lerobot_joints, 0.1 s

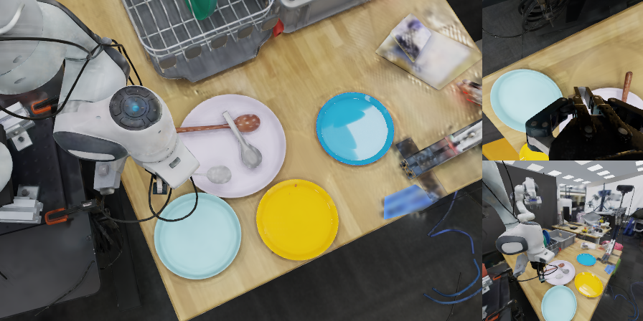R joints -11 16 -2 -158 6 174 -5, 361 -93 83, -1 0 -100, 24 97 0, 15. Camera 440 -396 1073, 7 28 -96, 97 -25 0
{"j1.pos": -10.9, "j2.pos": 16.4, "j3.pos": -1.8, "j4.pos": -157.8, "j5.pos": 6.1, "j6.pos": 174.1, "j7.pos": -5.3, "grip.pos": 17}

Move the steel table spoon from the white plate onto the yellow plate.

{"j1.pos": -10.8, "j2.pos": 15.1, "j3.pos": -2.1, "j4.pos": -158.4, "j5.pos": 5.8, "j6.pos": 173.5, "j7.pos": -5.5, "grip.pos": 0}
